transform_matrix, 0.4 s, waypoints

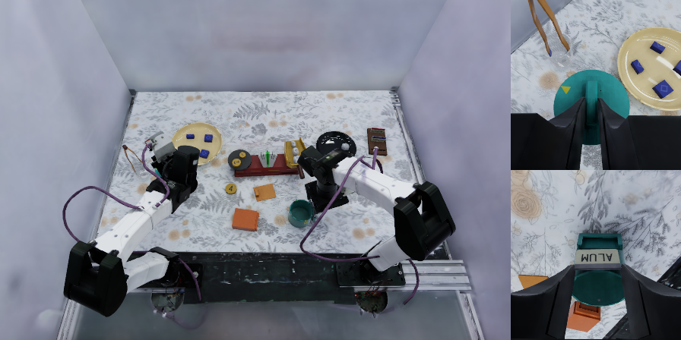R 206 -154 79, 7 -17 -98, -96 -29 -2, 49. L 304 314 171, 73 57 -39, 62 -79 0, 12. Camera -174 26 968, 50 1 -87, -1 -100 -2
right matrix: 0.278 -0.958 0.070 0.206 -0.943 -0.286 -0.171 -0.154 0.184 -0.018 -0.983 0.079; gripper: 0.049
left matrix: 0.307 0.615 0.726 0.304 0.236 -0.788 0.568 0.314 0.922 -0.003 -0.387 0.171; gripper: 0.012

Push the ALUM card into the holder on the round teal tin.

right matrix: 0.280 -0.958 0.056 0.204 -0.941 -0.286 -0.181 -0.155 0.189 -0.002 -0.982 0.075; gripper: 0.005
left matrix: 0.306 0.615 0.726 0.304 0.236 -0.788 0.568 0.314 0.922 -0.002 -0.387 0.171; gripper: 0.000
